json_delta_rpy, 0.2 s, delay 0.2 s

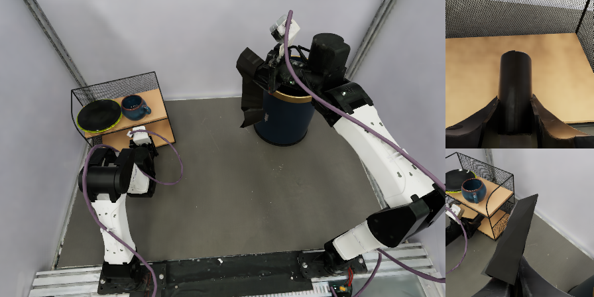R 404 -68 435, 63 77 -11, 77 -63 -1, 3. L 487 310 50, 98 20 -9, 20 -98 0, 27. Camera -98 39 858, 55 -4 -84, -7 -100 0

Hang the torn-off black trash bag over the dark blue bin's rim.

{"right": {"grip": 0.00}, "left": {"position": {"x": 4.0, "y": 0.5, "z": -2.6}, "grip": 0.00}}
